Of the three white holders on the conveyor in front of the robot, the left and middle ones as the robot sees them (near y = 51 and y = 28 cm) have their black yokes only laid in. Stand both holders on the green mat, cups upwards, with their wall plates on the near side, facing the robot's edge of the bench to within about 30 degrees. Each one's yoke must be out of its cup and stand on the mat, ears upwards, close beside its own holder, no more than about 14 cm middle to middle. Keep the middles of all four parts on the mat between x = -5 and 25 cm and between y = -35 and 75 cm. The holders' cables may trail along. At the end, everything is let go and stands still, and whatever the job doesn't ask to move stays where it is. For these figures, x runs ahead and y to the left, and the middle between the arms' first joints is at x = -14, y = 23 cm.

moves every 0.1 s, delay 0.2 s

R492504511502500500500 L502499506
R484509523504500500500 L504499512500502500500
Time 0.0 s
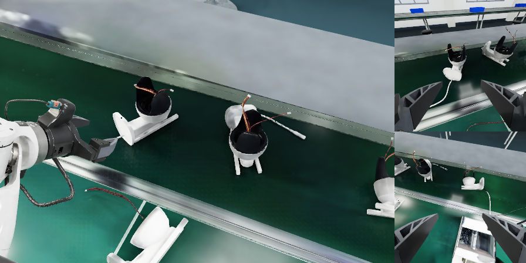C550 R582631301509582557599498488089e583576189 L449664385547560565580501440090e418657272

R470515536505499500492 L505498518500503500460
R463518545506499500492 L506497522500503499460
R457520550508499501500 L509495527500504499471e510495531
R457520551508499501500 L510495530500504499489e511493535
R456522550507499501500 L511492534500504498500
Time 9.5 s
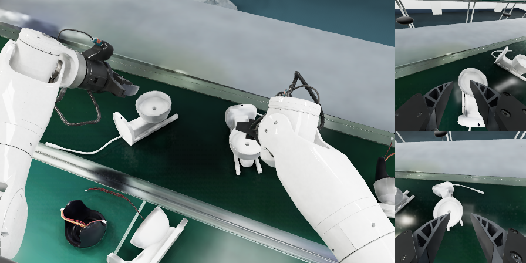C550 R537670386506578562597509479043e562623274 L460670425556569546570491429045e420635317

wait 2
R501512506 L504511504
R502523512 L508523508
R504530513 L512529508
R504529515 L512529509
R503523512 L510522508
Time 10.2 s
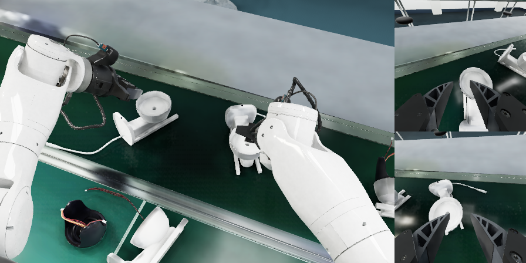C550 R538678390506578562597509480043e560623275 L463678428555569546570492429045e422634318

R502516508 L507515506
R501507505500500500460 L504506503499499500460
R501501502500500500460 L502501500499499500460
R500498501500500500472 L501499500500500500470
R500498501500500500492 L499500500500500500489
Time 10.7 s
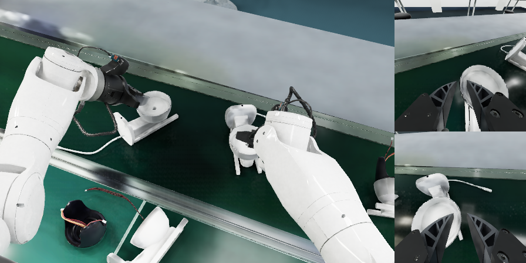C550 R539686393506579561597509479018e555623278 L466685431555570546570491429021e426630321

hold
hold
hold
R500490501 L500492500
R500482501 L500483500
R500473502 L499474502
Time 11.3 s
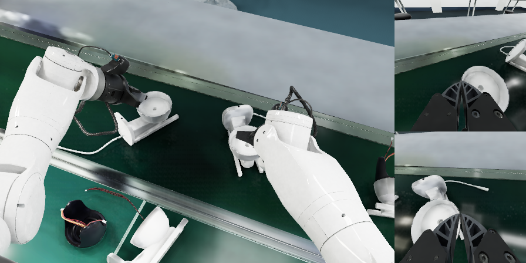C550 R539685393506579560597508479004e556623279 L466685430555570546570491429004e426630321

R501470502 L498471502
R501481502 L498482502
R500492502e505493501 L499493501
Re504495501
R502498500
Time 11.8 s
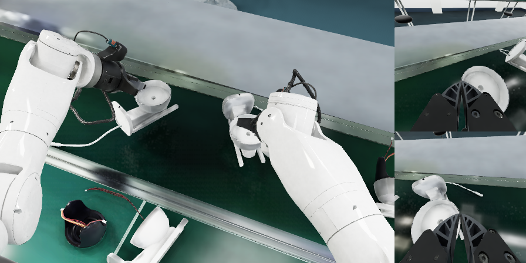C550 R538676393505579561597510479004e557620279 L466675431555570546570491429004e425631321

hold
hold
hold
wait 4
R500500494500493500496 L495498494
R499499487500486500496 L490495488500498500497
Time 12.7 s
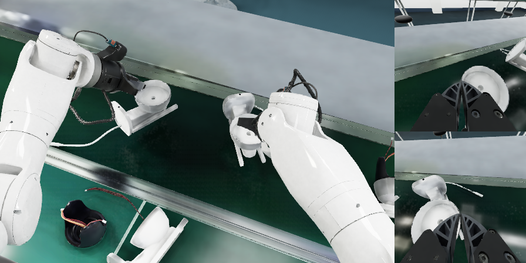C550 R539675393506579561597509479004e560619278 L466675431555570546570491429004e424632320

R502499479500480499496 L483494482500496500497
R501496474500474499496 L480493477500496499497
R502496471500472498496e534472482 L475493472500496500497
R504497470500472498496e529468485 L473492468500495501497
R503498470500471498496 L472492467500494500497
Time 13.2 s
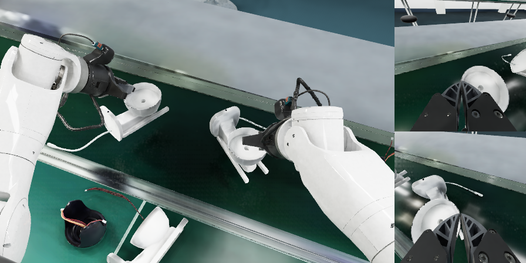C550 R536674382480578559597510520004e571614271 L458670421553569549574491433004e419640311

R503499470499472498496 L472493467500495500497
R500498471499472499496 L470494466500495501497e490517468
R500498473500472499496 L470493466500494500497e500517469
R500499473500472498496 L473494467500494499497
R497500473500472499496 L474495466500494499497
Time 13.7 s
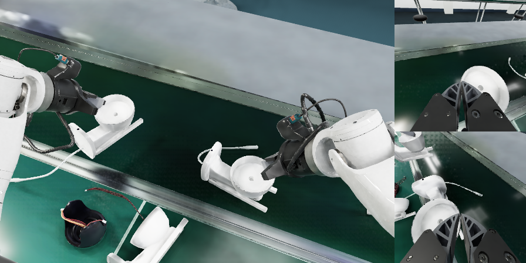C550 R534672367452578540572509569004e579602267 L443664404547570554580492441004e412649296

R495499474500472499496 L473495466500494499497
R493499474499472499496 L473496466500494499497
R491499476500472499496 L472499466500494500497
R490500476500471499496 L472500466499494500497
R488500476500471499496 L472504466499494500497
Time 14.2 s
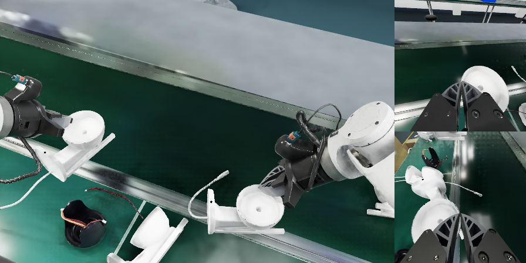C550 R530672352439578509526509596004e577597271 L429661387542569559586492449004e415655281

R487499477500472499496 L472507467499494500497
R486499477500472500496 L477517471499495500497
R485500478500471500496 L481525476499496500497
R484501477500471499496e479492519 L488530483499497499497
R483501477500471499496e479489518 L492531488e506500477
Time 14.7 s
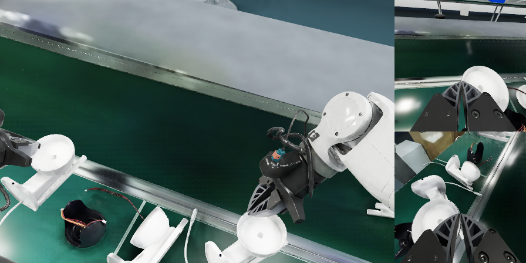C550 R523671338443578476471508595004e570596279 L416666373536569563590492457004e416657267

R487505479499474498496 L496530492499498499497e502499481
R487509481499477499496 L496530493
R491520487500484499496 L500524496
R496530492500490498496 L501520498
R498527496499496499496e484506508 L500515499
